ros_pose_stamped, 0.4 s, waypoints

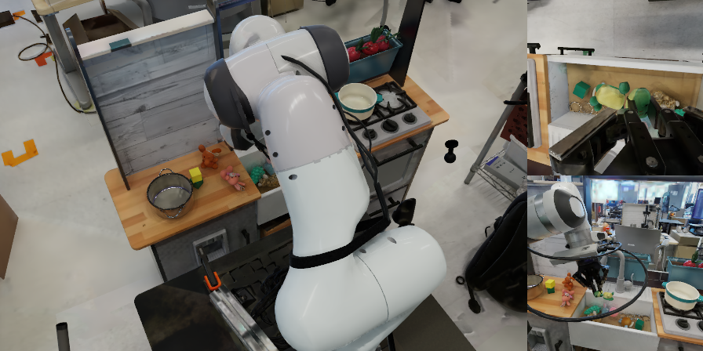R 583 -194 107, -9 -34 -94, -9 94 -33, 16. Camera -193 242 1140, 55 -26 -79, -43 -90 0
pose: {position: {x: 0.5831, y: -0.1943, z: 0.1071}, orientation: {x: 0.036, y: -0.984, z: 0.169, w: 0.051}}
gripper: {position: 0.0156}

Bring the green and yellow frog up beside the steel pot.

pose: {position: {x: 0.5645, y: -0.0342, z: 0.1673}, orientation: {x: 0.125, y: -0.978, z: 0.166, w: 0.017}}
gripper: {position: 0.0002}
